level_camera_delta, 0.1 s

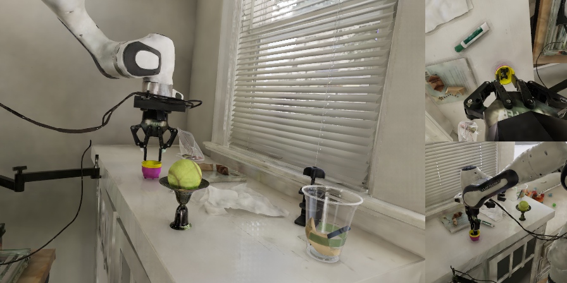R -164 177 845, 0 100 0, -98 0 -22, 39. Camera 241, 1 13 99, 100 -9 0

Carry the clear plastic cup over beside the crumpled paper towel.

R515484485500501500499
